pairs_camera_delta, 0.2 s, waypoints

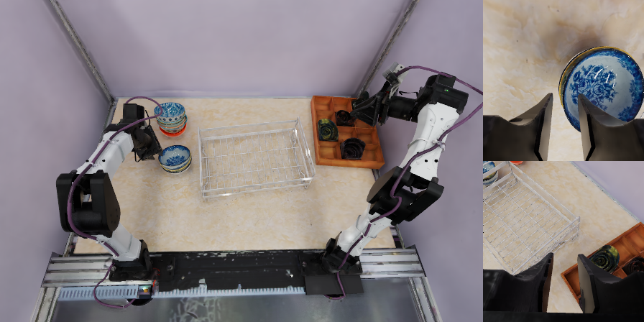R 345 -156 780, -77 -34 55, 60 -67 43, 30. L -313 -26 953, -4 7 100, 90 -44 6, 26. Camera 924, 2 -51 -86

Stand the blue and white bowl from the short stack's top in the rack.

R: position x=+0 y=+0 z=+0 rotation rx=+0.3 ry=+0.4 rz=-0.2 grip=+1 | L: position x=+2 y=+11 z=+12 rotation rx=-0.7 ry=+0.0 rz=+0.0 grip=-1
